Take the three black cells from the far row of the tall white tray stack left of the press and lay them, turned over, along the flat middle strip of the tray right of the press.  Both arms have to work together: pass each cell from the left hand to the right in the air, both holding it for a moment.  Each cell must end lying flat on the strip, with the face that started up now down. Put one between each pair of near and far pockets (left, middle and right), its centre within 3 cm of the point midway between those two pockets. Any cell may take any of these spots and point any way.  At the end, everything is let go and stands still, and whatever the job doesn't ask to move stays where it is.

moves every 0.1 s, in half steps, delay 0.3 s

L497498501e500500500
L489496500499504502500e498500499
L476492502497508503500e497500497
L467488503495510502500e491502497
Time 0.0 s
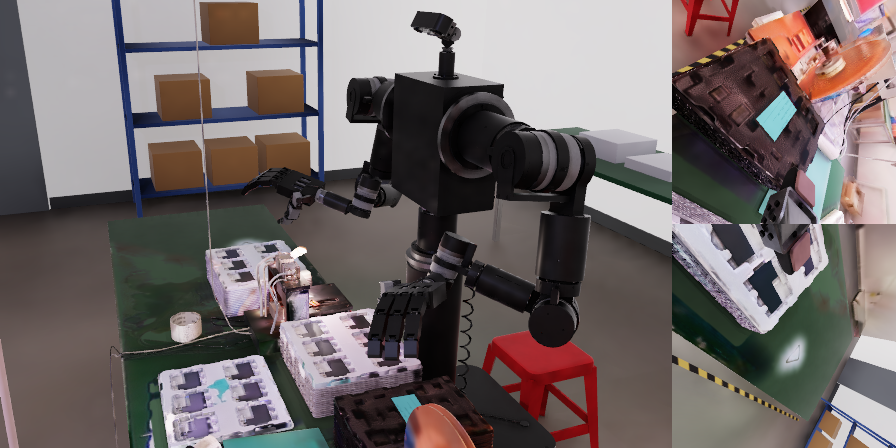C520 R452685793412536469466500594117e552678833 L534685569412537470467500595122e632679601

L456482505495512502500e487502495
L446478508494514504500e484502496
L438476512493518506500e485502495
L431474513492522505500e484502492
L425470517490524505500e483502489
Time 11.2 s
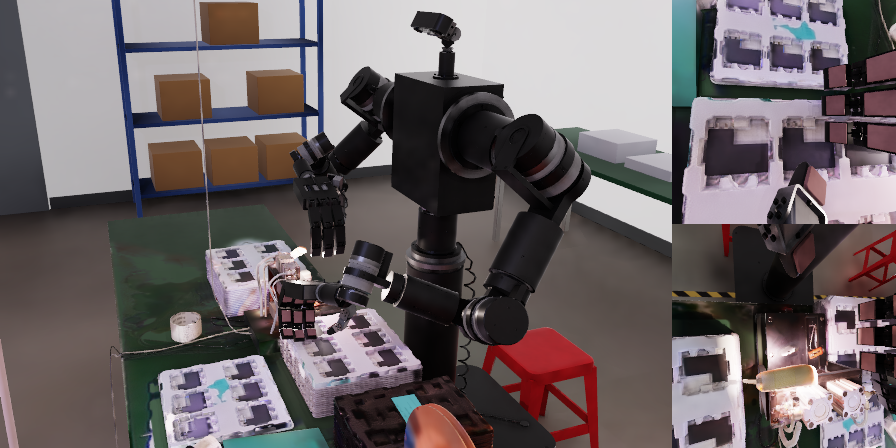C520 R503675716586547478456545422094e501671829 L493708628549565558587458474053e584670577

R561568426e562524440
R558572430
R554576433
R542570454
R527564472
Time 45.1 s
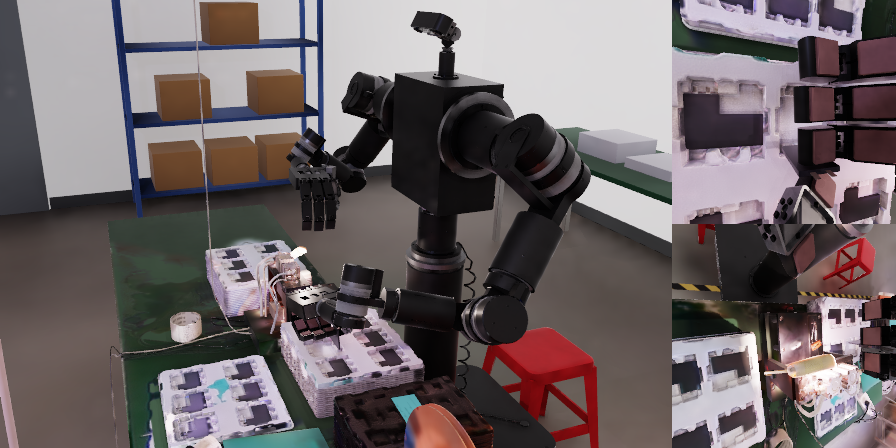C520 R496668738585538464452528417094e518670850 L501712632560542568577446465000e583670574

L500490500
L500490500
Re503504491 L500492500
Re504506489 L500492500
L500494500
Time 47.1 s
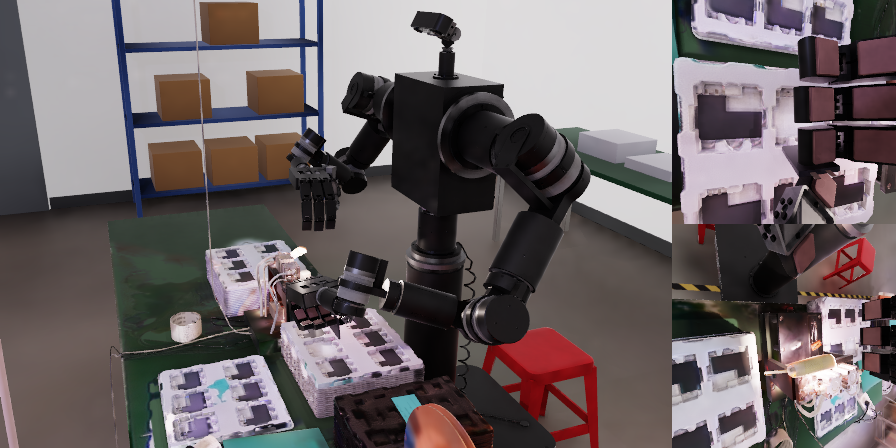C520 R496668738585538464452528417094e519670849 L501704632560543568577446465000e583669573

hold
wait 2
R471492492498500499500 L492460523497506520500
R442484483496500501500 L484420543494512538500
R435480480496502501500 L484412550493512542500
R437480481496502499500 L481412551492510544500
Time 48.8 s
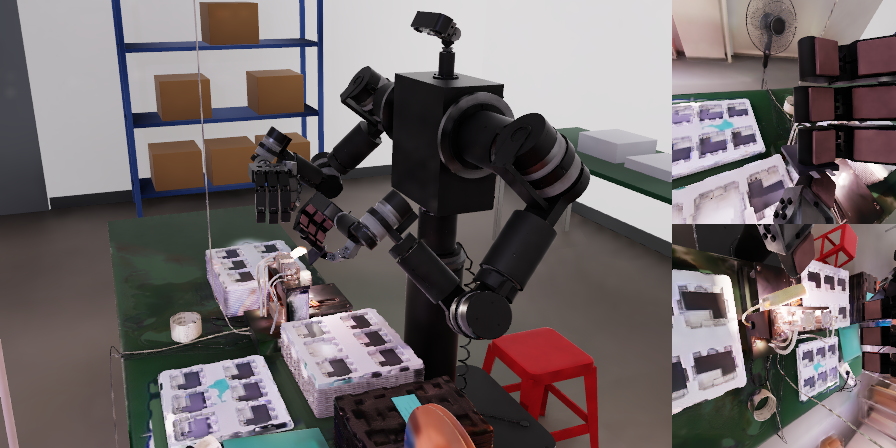C520 R464659721584534457449521417094e495668827 L487665661513587548584516448000e577669581

R498496435 L470484559494512540500e481494510
R499496438496500499500 L468486559494512540500
R501494445 L474488548496510535500
R501496449498502499500 L480492537497508526500
R502498471 L491496520498504512500
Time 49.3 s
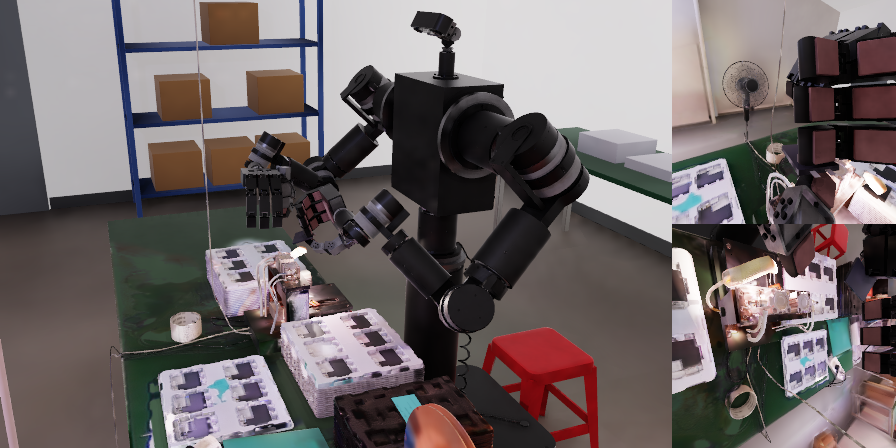C520 R461657703583531455448518417094e492667814 L478659677480588542563544437000e573669586

R505498493 L498500506
R500500500
hold
hold
hold
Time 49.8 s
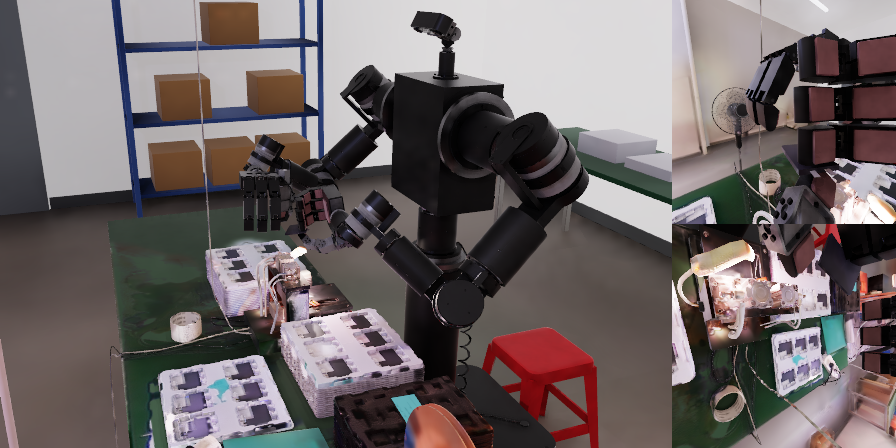C520 R461656695583531453447517417094e492667807 L474657683468585541553552433000e570668589

R526504486499500502500
R552508474500500506500
R547510477
R532510482
R519508488
R510504491
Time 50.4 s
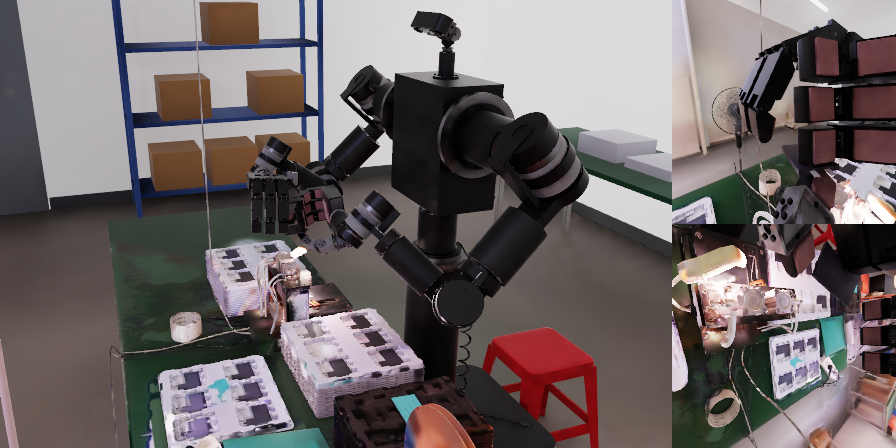C520 R467657692582533453446516417094e495669806 L474657683468585541553552433000e570668589

R504502495500500500467
R501500498500500500467
hold
hold
hold
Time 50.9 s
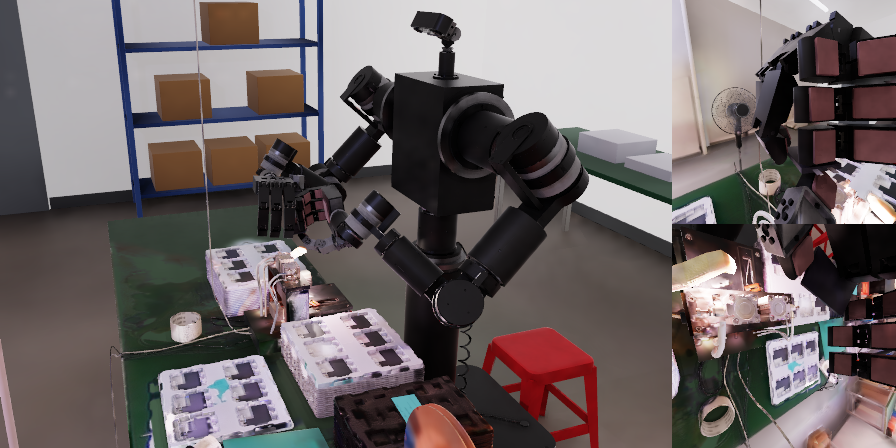C520 R471659689582533453447516417062e498670805 L474657684468585541553552433000e570668589

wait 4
L507498498500500500514
L511498498500500500510
L516498497500500500512
L522498497500500500507
L529496496500500500514
L534496495500500500511
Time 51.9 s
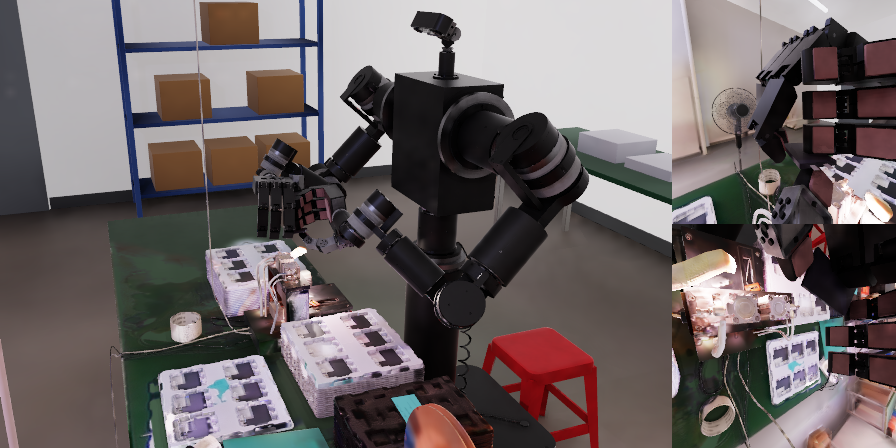C520 R471659689582533453446516417061e498670805 L476657683468585541552552433015e572669589

R473500539500508500500 L548484486500500500524
R447498576502516501500 L562472476500500500522
R452512595505522504500 L544498437502492484535
R468524605506528507500 L522526404502486465528
R475532608506530507500 L514532397504484461508e527490437
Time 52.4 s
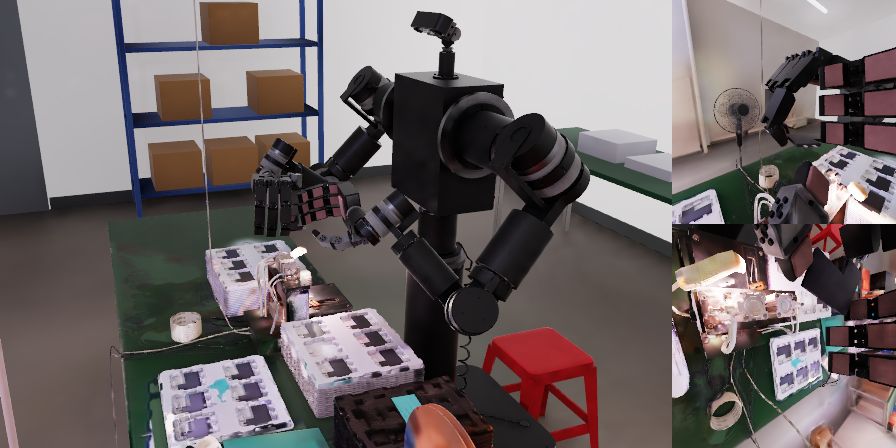C520 R467658695580533450443516419061e499671810 L487654681469585542553552433051e578671585

R477534609506530507500 L514530397503482463500
R478542607505530504500 L516530393503484463500
R477546604505530504500 L517530395504484461500
R476558595507528505500 L515532395504484461500
R472568588507528505500 L514530397503484463500
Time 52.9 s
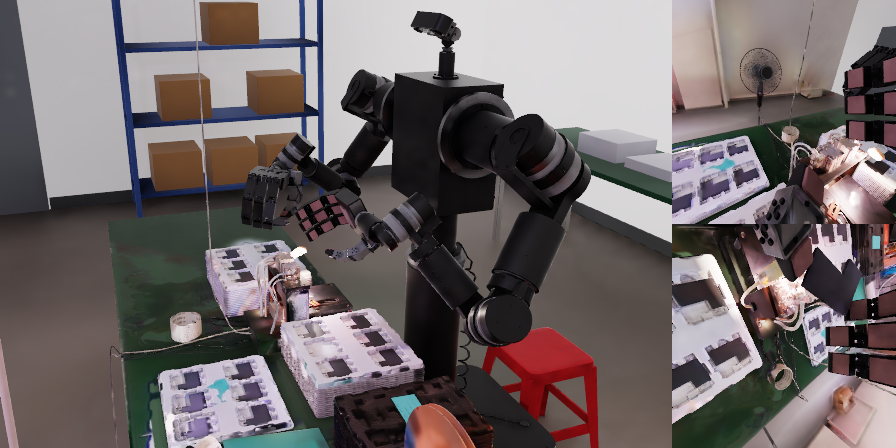C520 R458665723562540432423515438061e514674833 L494660656493590542576532443083e587670571

R472584566504524501500 L516534397504482461500
R471598545502518501500 L516536399504484461500
R473602528502514501500 L514540403504484461500e511470447
R474606518503512499500 L513542407504484461500e510470450
R484592509501508498500 L512554415502484460500
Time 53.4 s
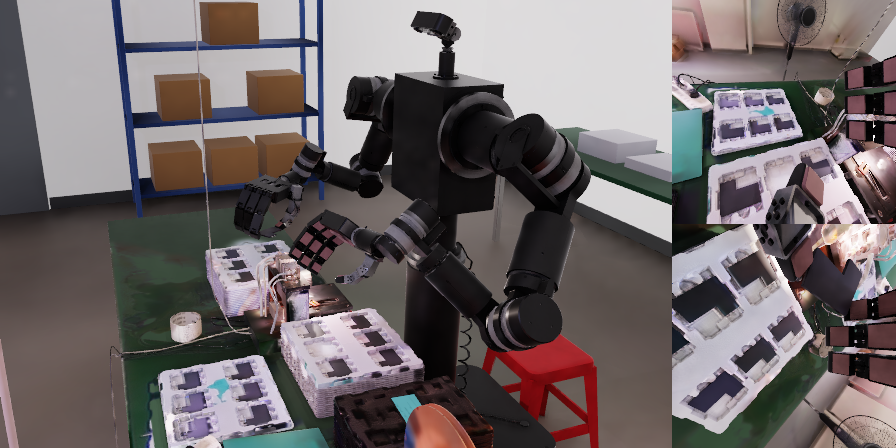C520 R449684746541546421409513461062e534673846 L499669627522585547590501457083e592665558

R493576502 L509564422504482461500
R497556501 L505586457503486467471
R500540500 L500606487501490473471
R500520500 L503596499502494484500
L502578501503498492500
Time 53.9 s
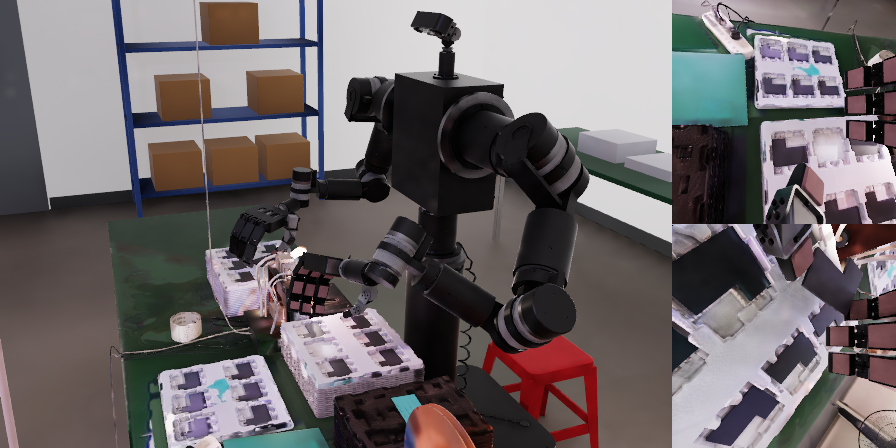C520 R444708749534548419406512468062e539675840 L502685605544571555590467471067e594659549

R500500500500502500534 L504558501
R500500500500502500534 L502542501e506504500
R502498501500500500508 L502522501e504500495
R502496501 L503504499
R502480501
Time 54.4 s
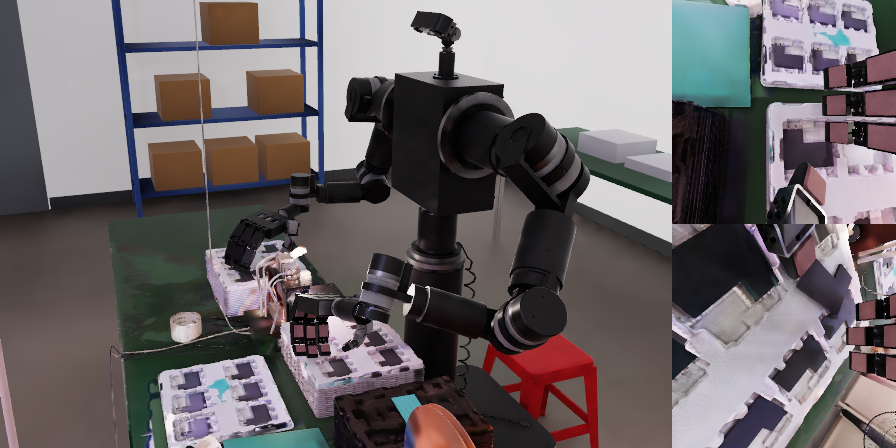C520 R444712749534547419406513468090e539676839 L503706604549565558587458474053e594663553

R504462501
R504438501
R502416501
R499420502e484488537
R497430501e481488534
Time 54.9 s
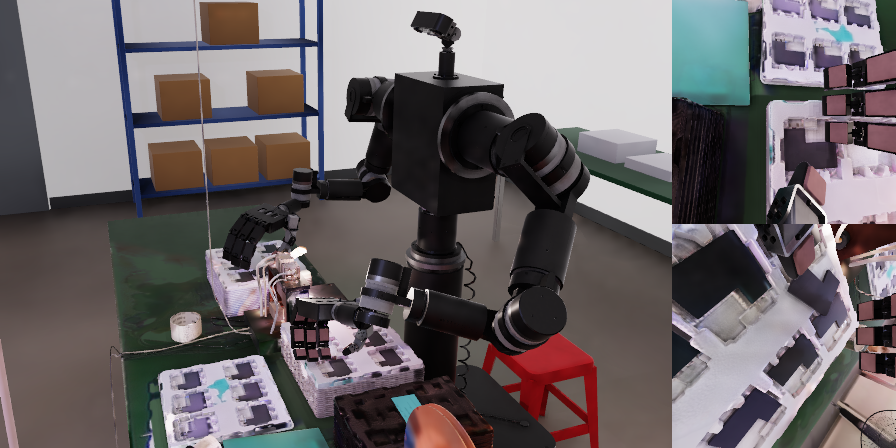C520 R445705749534547419406513468094e540675841 L503708604549565558587458474053e595663553

R500464500
R500492500
hold
hold
R542466502504484495500
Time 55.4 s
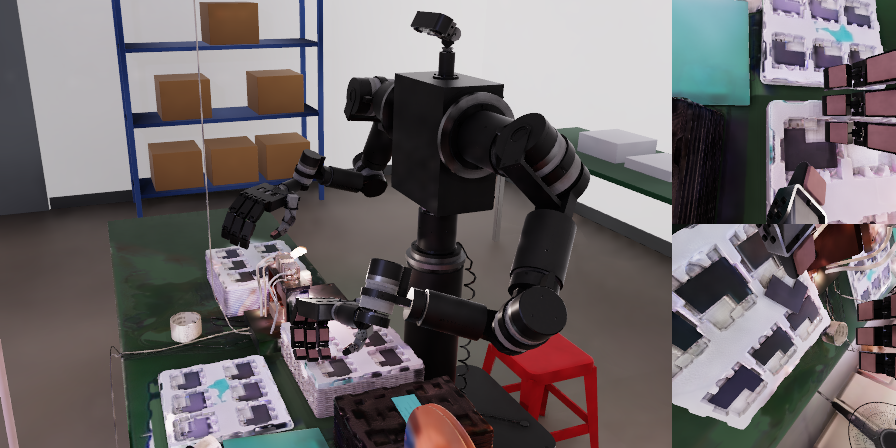C520 R445690750534547419406513468094e536672849 L503708604549565558587458474053e595663553

R582432504510470491500
R585426507514466492500
R587426506514466492500
R587428496513466494500
R587432483514464492500
R582444456512464491500
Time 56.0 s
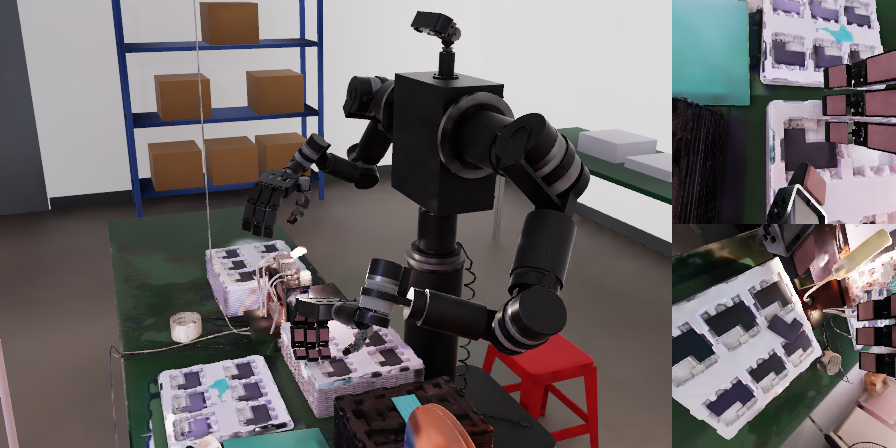C520 R462676750555549432417523450094e528668856 L503708604549565558587458474053e595663553

R577454430511464493500
R569476410508468495500
R559494398506472496500
R560514399507476494500
R560528400506482496500e498526382
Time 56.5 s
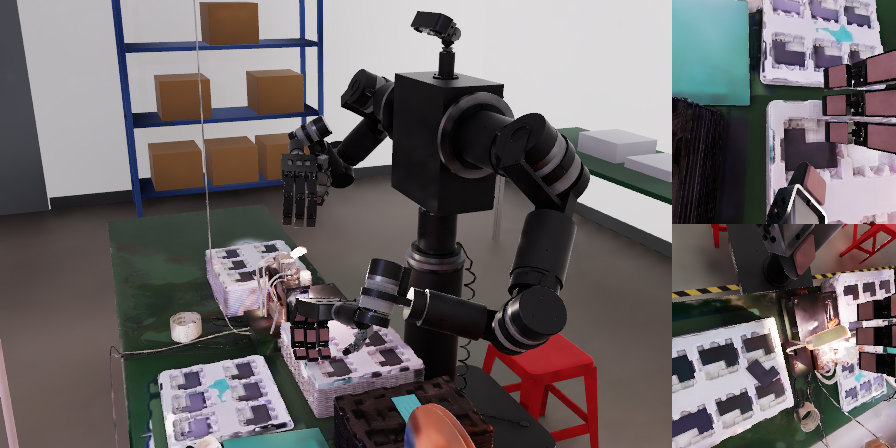C520 R486662739578548461441538429094e506666848 L503708604549565558587458474053e595663553

R563544408503486497500e531532398
R566554413501490496500
R565564421501494496500
R563572427
R565578432
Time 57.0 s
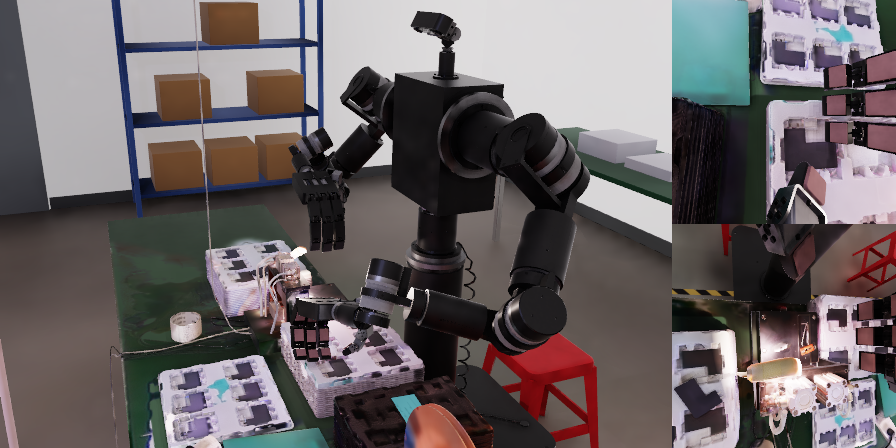C520 R502670712586547479456544422094e502673820 L503708604549565558587458474053e595663553

R565580434
R561582439
R560586441
R544576456
R529566474
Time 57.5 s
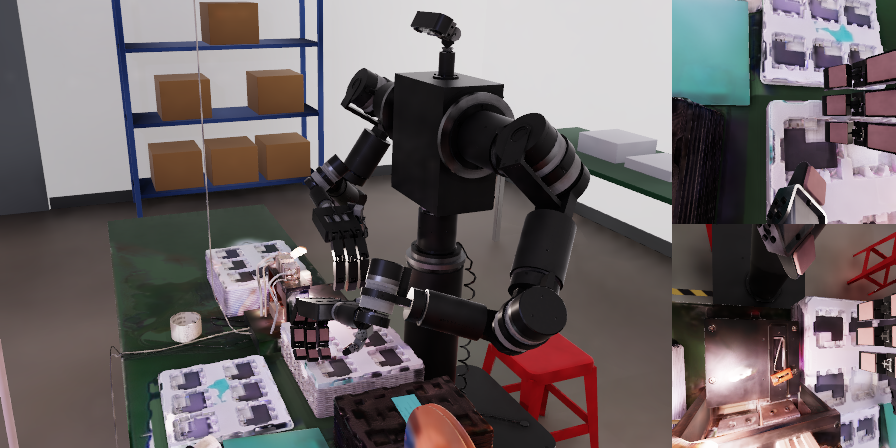C520 R518691693586547480458545421094e517678809 L503708604549565558587458474053e595663553

R512552490
R504538499
R502528501
R502520501
R503516499
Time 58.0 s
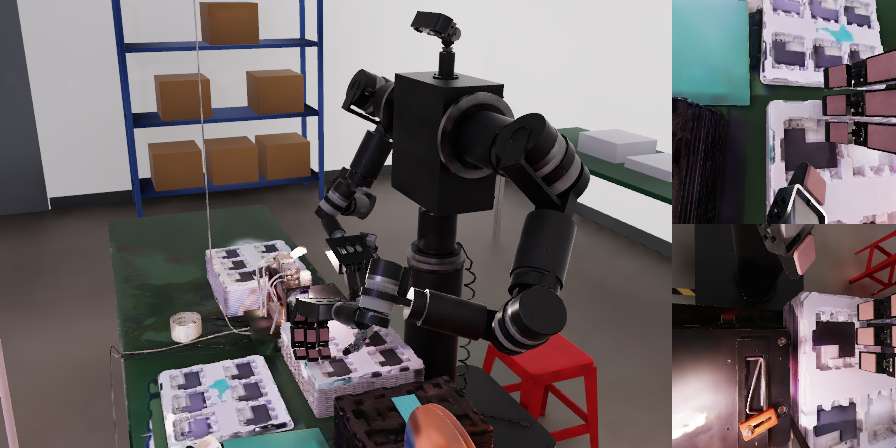C520 R526709685586546481458545421094e525680805 L503708604549565558587458474053e595663553

R502516501
R500508500
hold
hold
hold
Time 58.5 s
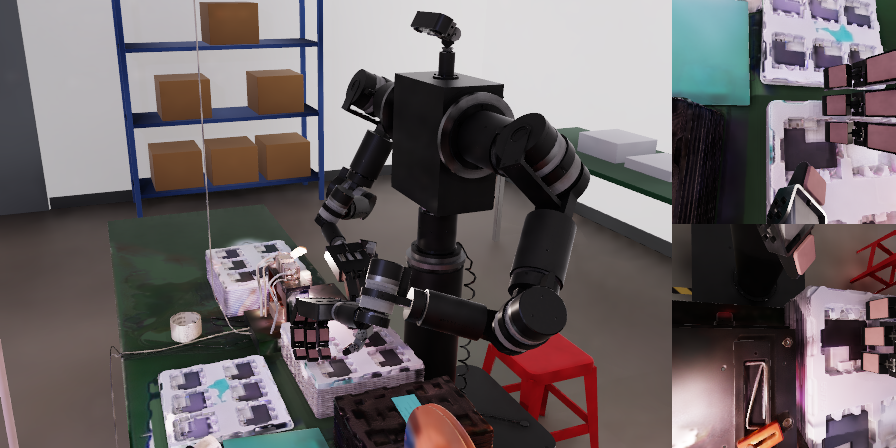C520 R526714684587546480458545421094e525680806 L503708604549565558587458474053e595663553

L501506498
L501512496
L501512496
L501510498
L501510498
L503508499
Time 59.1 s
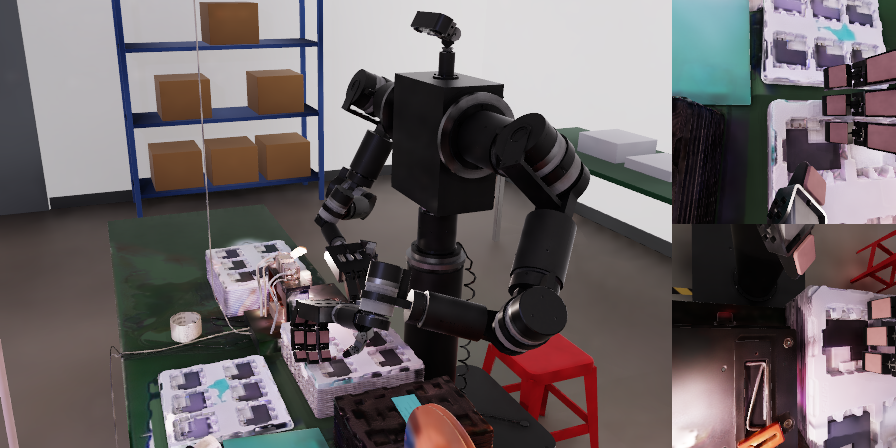C520 R526714684587546480458545421094e525680806 L503709603549565558587458474053e595663553

L502506501
L500508500
L500508500
L500506500
L500506500
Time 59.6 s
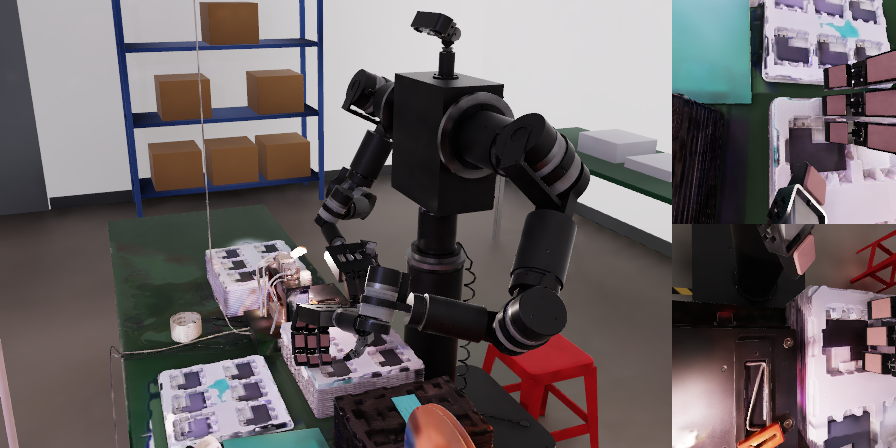C520 R526714684587546480458545421094e525680806 L503712603549565558587458474053e595663553

L500506500
L500504500
L502504501
L504504501
L503504503
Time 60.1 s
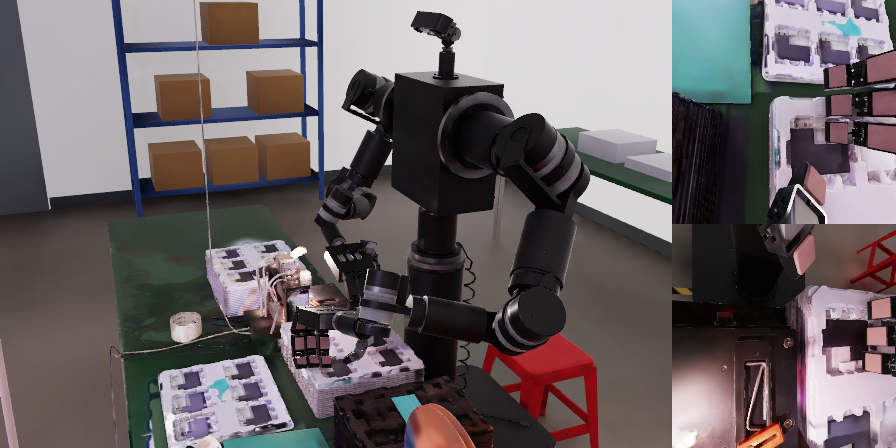C520 R526714684587546480458545421094e525680806 L503713603549565558587458474053e595663554

L502504501
L504502501
L506502502
L504502501
L504502501
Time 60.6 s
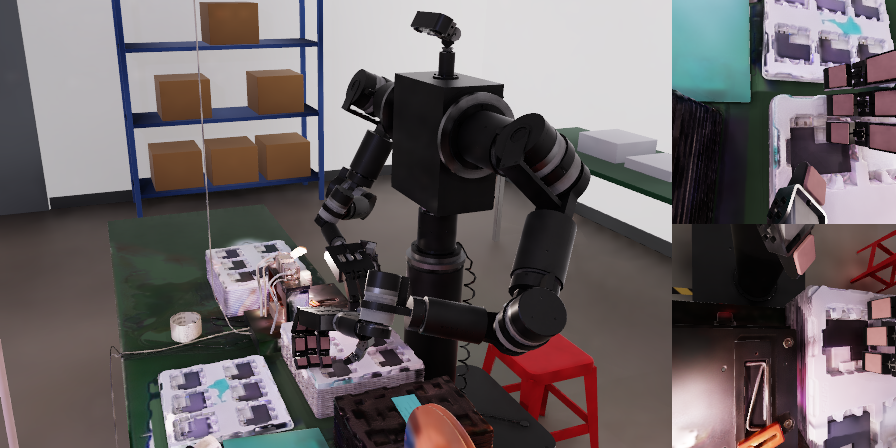C520 R526714684587546480458545421094e525680806 L504714603549565558587458474053e596664554

L504500501
L504500501
hold
hold
hold
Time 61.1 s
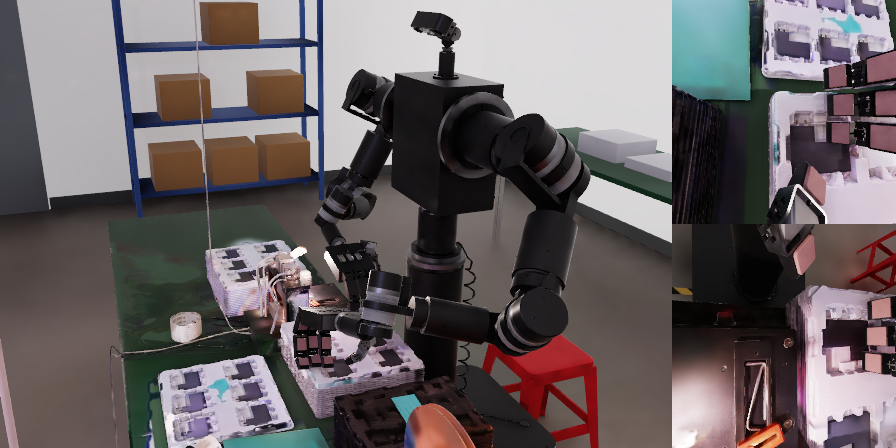C520 R526714684587546480458545421094e525680806 L504714604549565558587458474053e597664554

hold
L502498501
L504496501
L504496501
L502494501
L502494501
L504494501
L504492501
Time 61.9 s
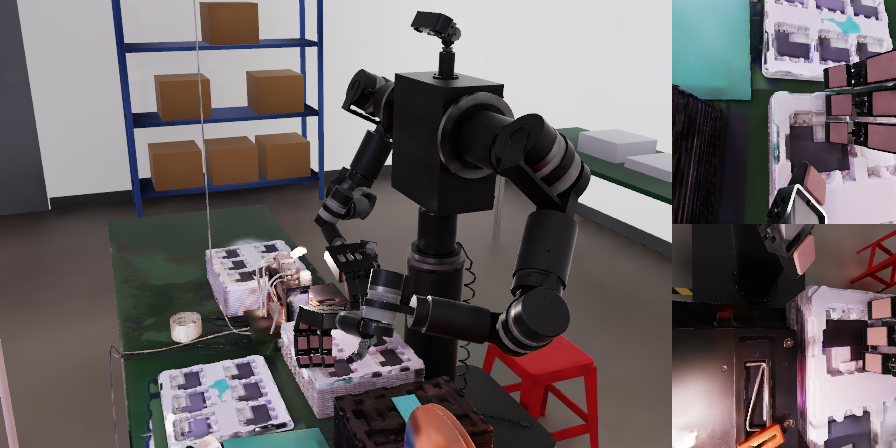C520 R526714684587546480458545421094e525680806 L505713604549565558587458474053e597664553

L502492501
L502492501
L504490501
L504490501
L504492501
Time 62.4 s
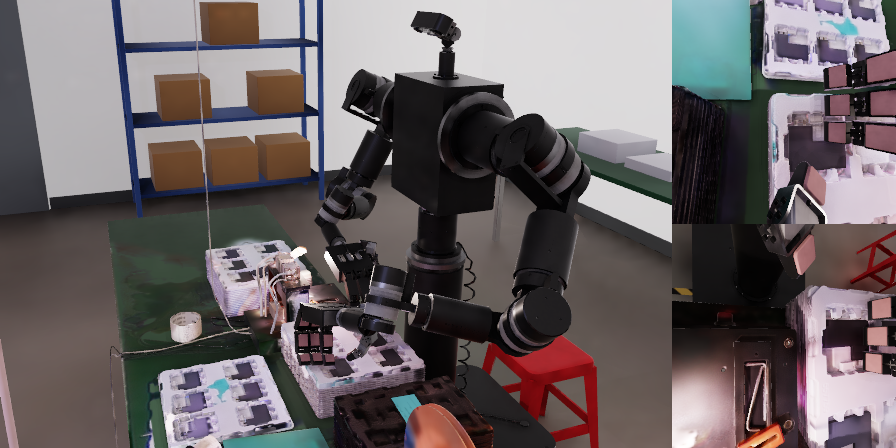C520 R527714684587546480458545421094e525680806 L505711604549565558587458474053e598663553

L504492501
L504492501
L506494502
L506496502
L504498501
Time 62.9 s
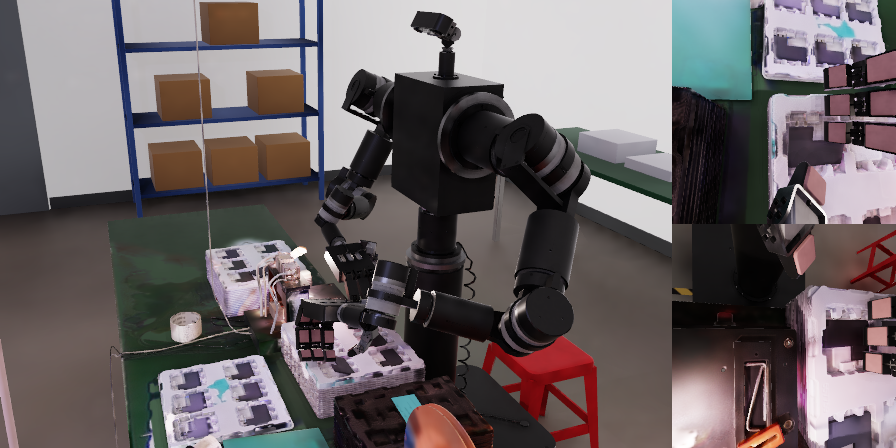C520 R527714684587546480458545421094e525680806 L506709604549565558587458474053e598663552

hold
hold
hold
hold
L504500501
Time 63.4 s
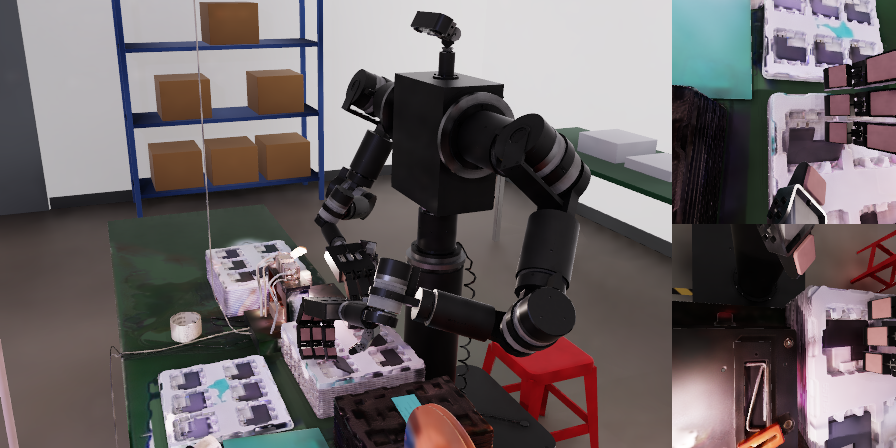C520 R527714684587546480458545421094e525680806 L507708604549565558587458474053e599663552

L506498502
L508498503
L508500503
L506500502
L506500502
L506500502
L506500502
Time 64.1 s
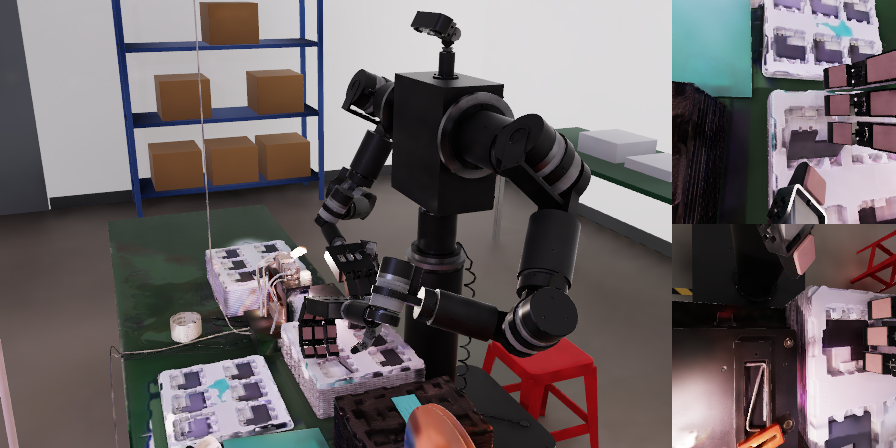C520 R527714684587546480458545421094e525680806 L508707605549565558587458474053e600663552

L504500501
L504500501
L506500502
L506500502
L504500499
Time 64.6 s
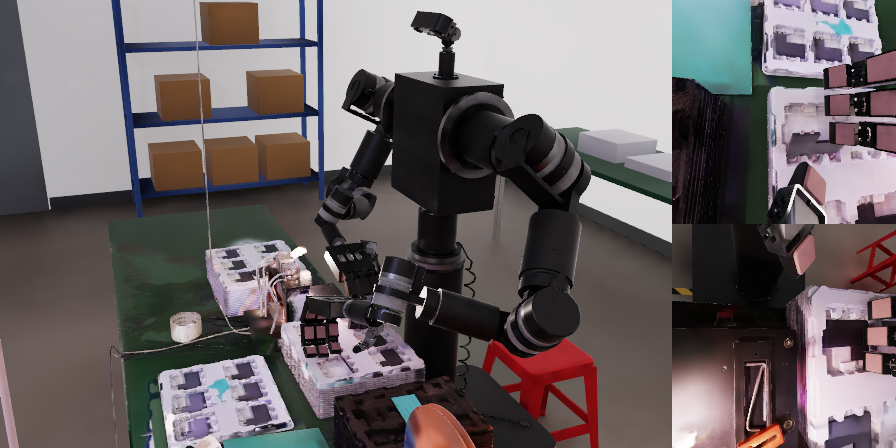C520 R527714684587546480458545421094e525680806 L509707605549565558587458474053e601663552

L504500499
L504500501
L504500501
L504500501
L506500502
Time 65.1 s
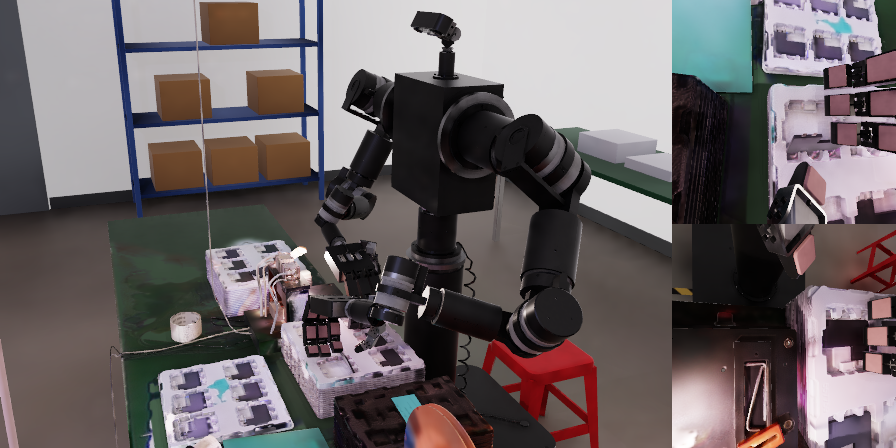C520 R527714684587546480458545421094e525680806 L510707606549565558587458474053e602663551

L506500502
hold
hold
hold
hold
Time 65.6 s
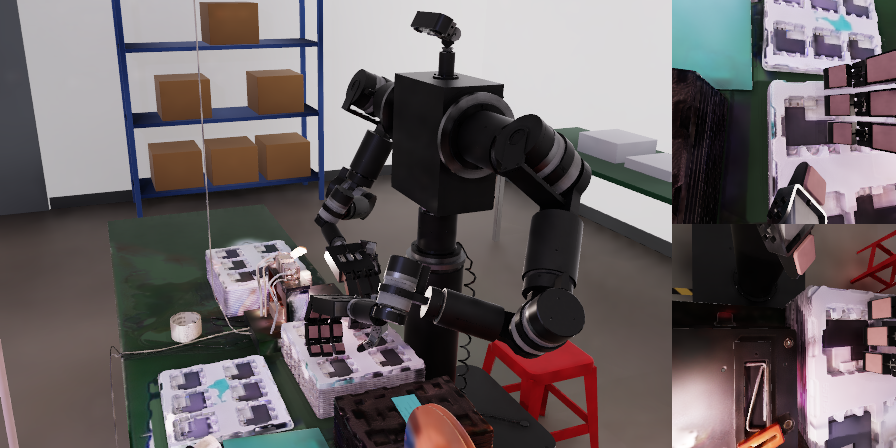C520 R527714684587546480458545421094e525680806 L512707606549565558587458474053e603663551

L484494492500498500530
L469488486500498500530
L466496488499500502508
L466506488
L481510493500500500470
L496512499500500500471
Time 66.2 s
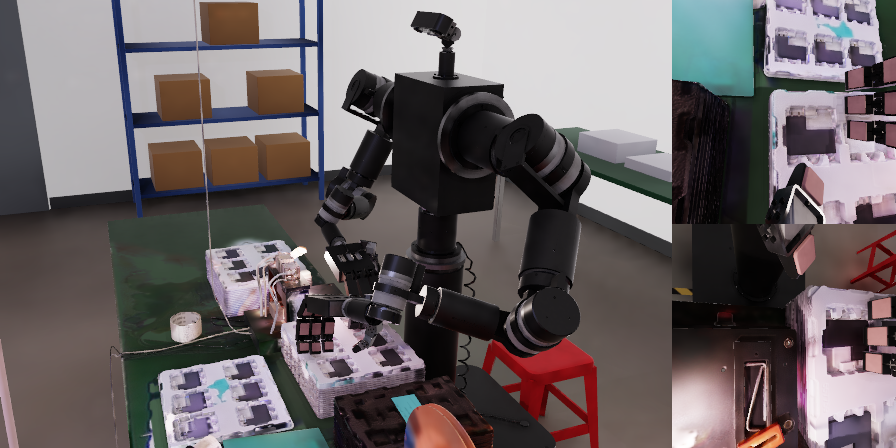C520 R527714684587546480458545421094e525680806 L507706604549565558587458475083e600663551

L500508500
hold
hold
hold
hold
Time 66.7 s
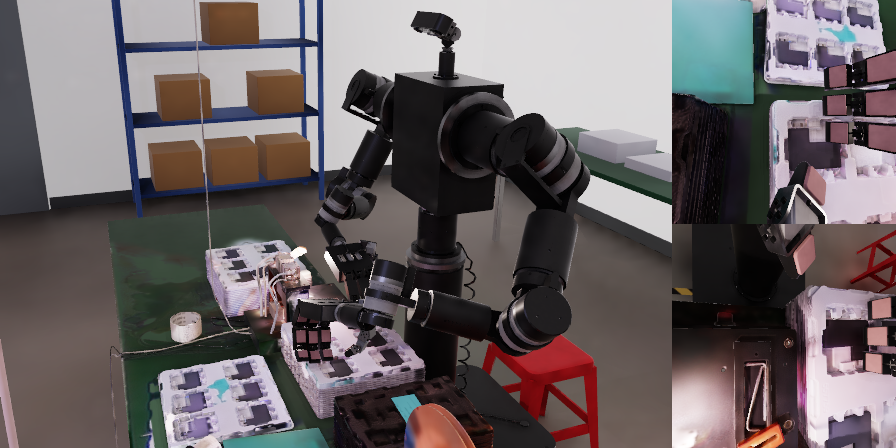C520 R527714684587546480458545421094e525680806 L504708603548565558587458475053e597663552

hold
L500506500
L500512500
L500512500
L500510500
L500510500
L499506502
L499506502
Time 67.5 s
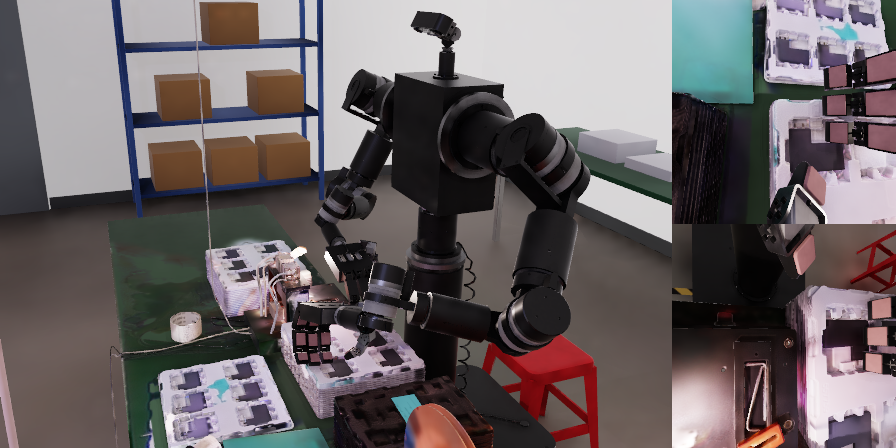C520 R527714684587546480458545421094e525680806 L504710603548565558587458475053e597663553

L500508500
L500508500
L500506500
L502506501
L502506501
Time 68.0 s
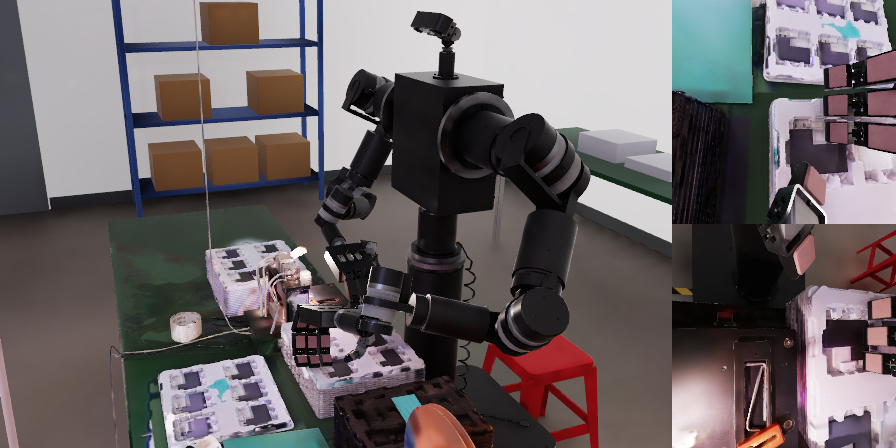C520 R527714684587546480458545421094e525680806 L504712603548565558587458475053e597663553

L500504500
L502504501
L504504501
L504504501
L502504501
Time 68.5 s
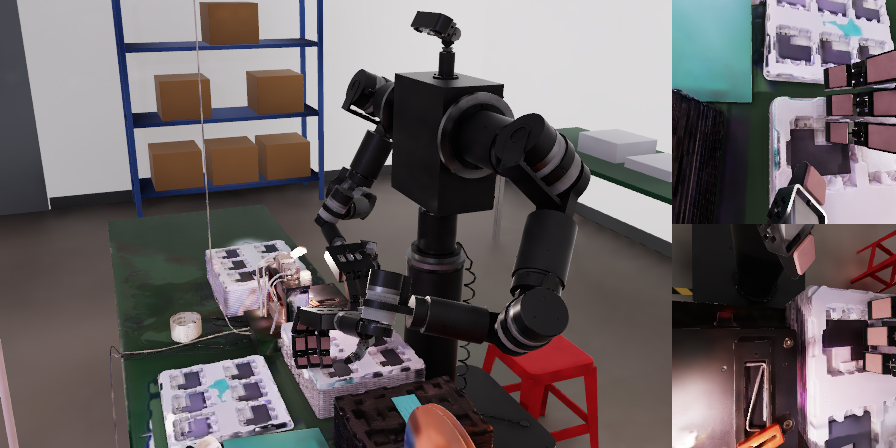C520 R526714684587546480458545421094e525680806 L504713603548565558587458475053e597664553

L504502501
L506502502
L506502500
L504502499
L504502501
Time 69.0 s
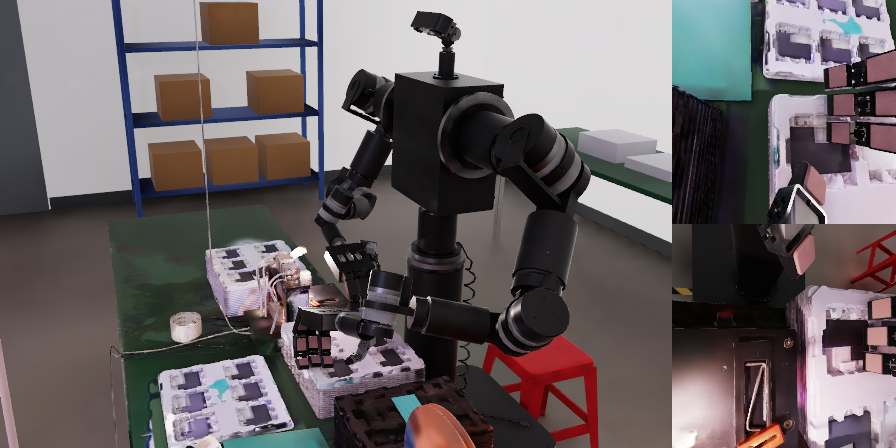C520 R526714684587546480458545421094e525680806 L504714603548565558587458474053e597664554

L504500501
L504500501
hold
hold
hold
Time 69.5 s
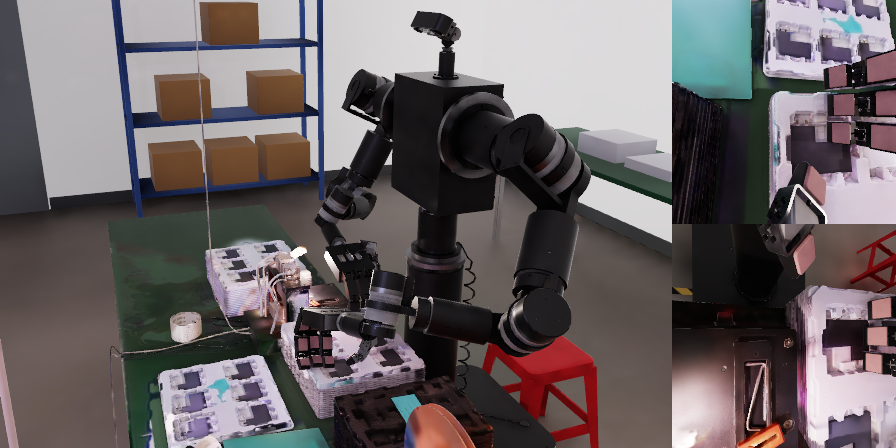C520 R526714684587546480458545421094e525680806 L505714603548566558587459475053e598664554

hold
L504494499
L504488499
L504486501
L504484501
L504484501
L506484502
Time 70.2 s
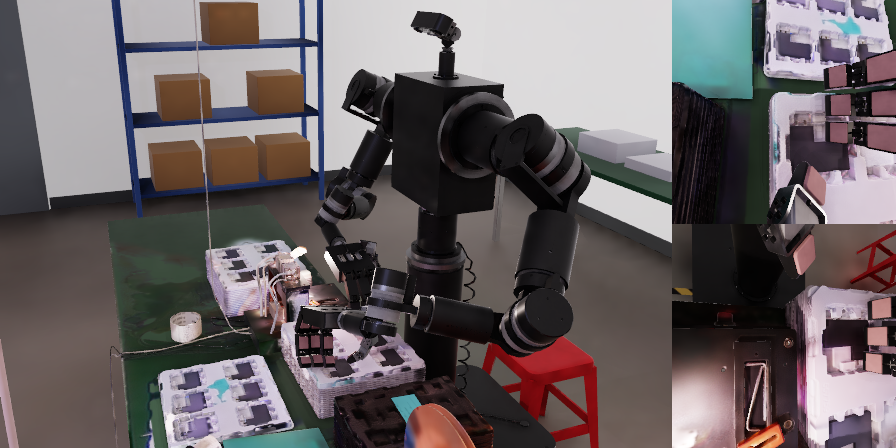C520 R527714684587546480458545421094e525680806 L506713603548566558587459475053e599664553

L508486503
L509490503
L513492505
L515494505
L515498505
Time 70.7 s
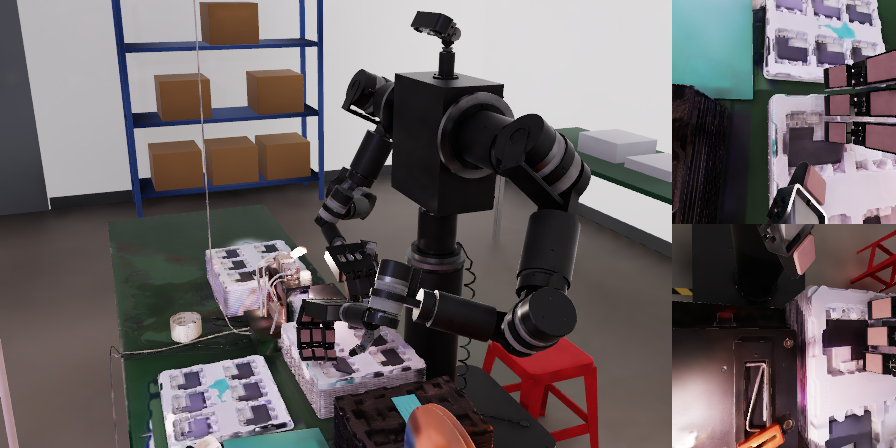C520 R527714684587546480458545421094e525680806 L507708604548566558587459475053e600663552

L515500505
L513500505
L512500502
L510500502
L506500502
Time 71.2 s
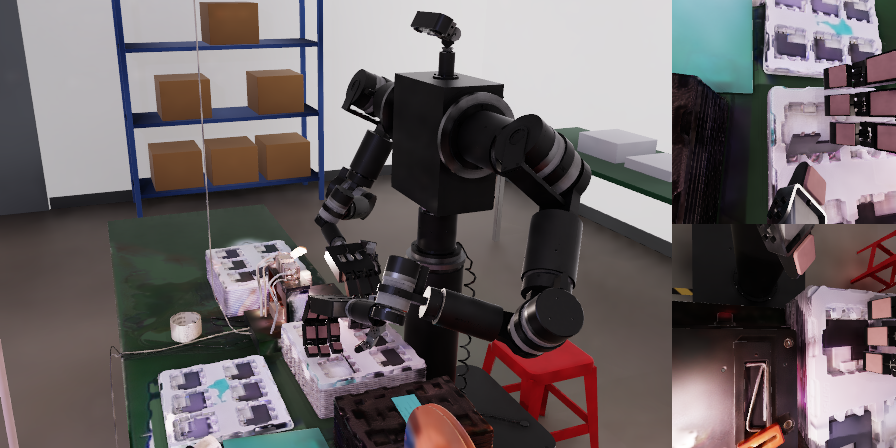C520 R527714685587546481458545421094e525680806 L510707606548565558587458474053e603663551

hold
hold
hold
hold
R500490500 L504500501
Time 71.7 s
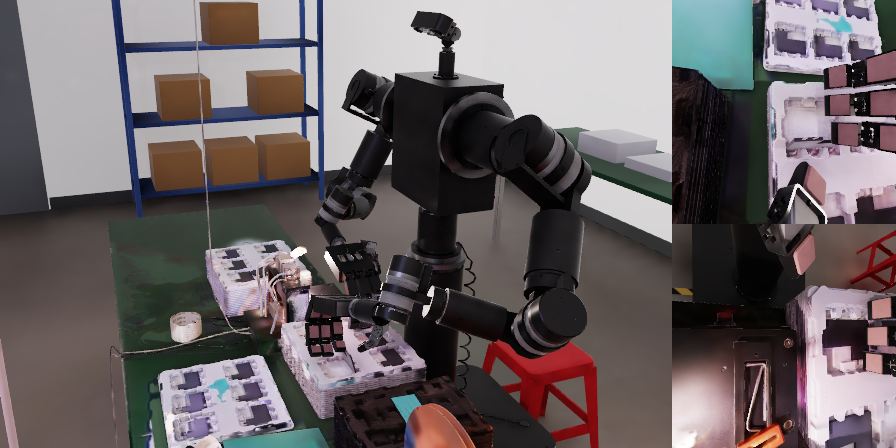C520 R527714685587546481458545421094e525680806 L512707606548565558587458474053e605664551

R500480500 L508500503
R499476504 L508500501
R497474508 L504500499
R495474507 L502500501
R495474507 L502500501
R497474508 L502500501
R497474508 L502500501
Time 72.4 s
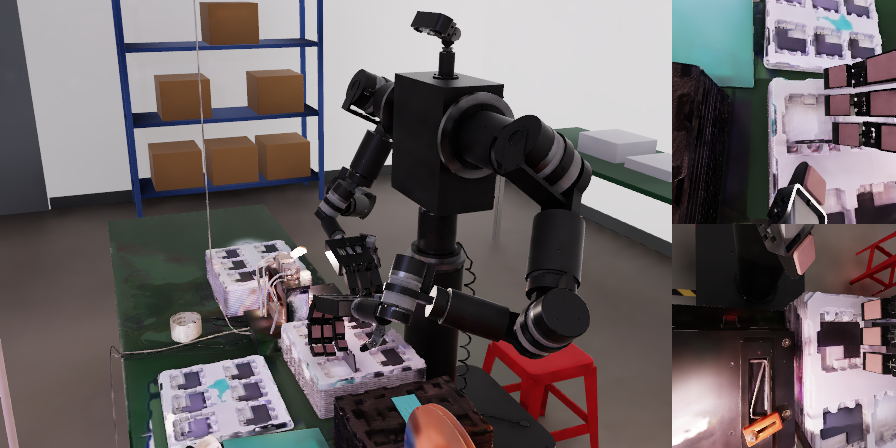C520 R526708686587546481458545421094e525680806 L513707606548565558587458474053e606664551

R495474507 L504500501
R494476511 L502498501
R493478514
R492478516498500499500 L500496500
R492478516496502501500 L500496500
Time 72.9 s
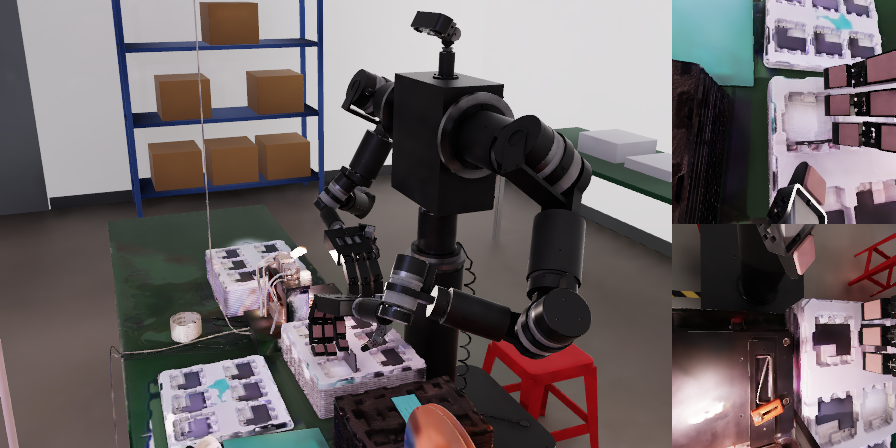C520 R525702688587546481458545421094e524680807 L514707607548565558587458474053e606664551

R492480516 L500496500
R494480517 L500496500
R495480515498500499500 L500496500
R494482517496500499500 L500494500
R491484520496502499500 L500494500
